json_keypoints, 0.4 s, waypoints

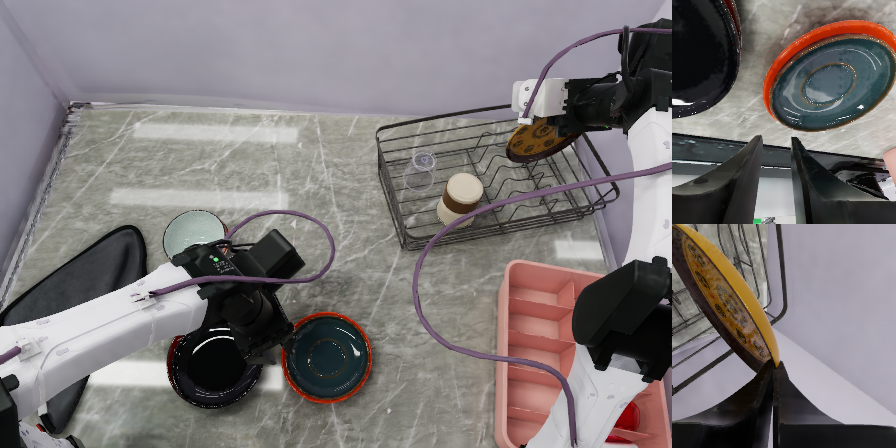R 562 -406 259, 66 23 -72, 72 8 69, 3. L 197 45 93, 7 -15 -99, 47 -87 16, 26. Camera 4 -38 827, 49 0 -87, 3 -100 2
{"right": {"points": [482.4, -433.4, 344.6, 553.0, -407.2, 250.5, 570.0, -405.3, 266.6]}, "left": {"points": [188.3, 62.4, 211.3, 207.7, 25.1, 96.6, 186.1, 64.6, 89.2]}}

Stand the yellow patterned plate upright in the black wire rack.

{"right": {"points": [483.5, -423.5, 324.4, 559.9, -403.9, 233.4, 573.9, -402.5, 247.7]}, "left": {"points": [166.1, 51.2, 159.4, 189.1, 10.0, 46.8, 168.0, 49.3, 37.3]}}
